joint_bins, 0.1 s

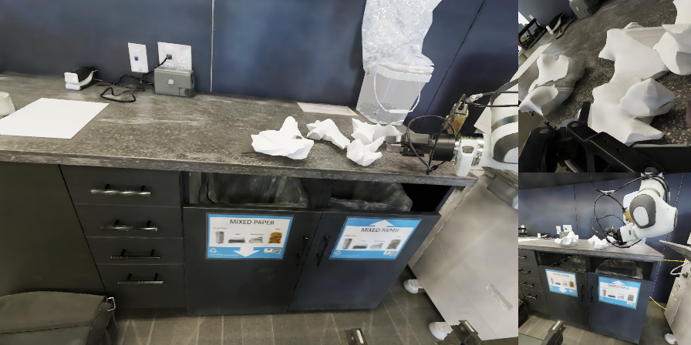R joints -32 36 3 -106 84 107 75, 665 -109 69, 56 78 -27, 56 -60 -58, 88. Camera 28 382 368, 82 -15 -55, -10 -99 13

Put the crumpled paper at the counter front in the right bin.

129 129 129 129 129 130 128 255
